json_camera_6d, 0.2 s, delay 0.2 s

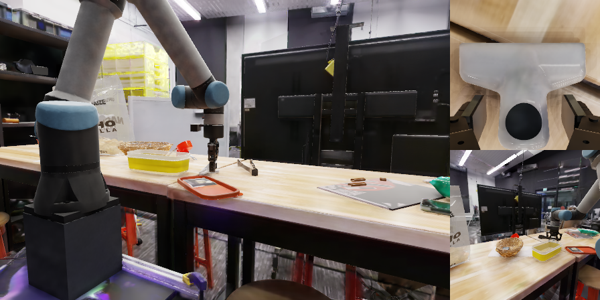R -43 60 1003, -2 99 13, 7 -13 99, 54. Camera 211, 1 -99 -12
{"arm": {"position": [-0.043, 0.060, 1.003], "rotation": [-0.998, -0.024, 0.062, 0.065, -0.129, 0.990], "gripper": 0.054}}

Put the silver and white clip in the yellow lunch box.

{"arm": {"position": [-0.042, 0.059, 1.003], "rotation": [-0.998, -0.025, 0.063, 0.066, -0.127, 0.990], "gripper": 0.014}}
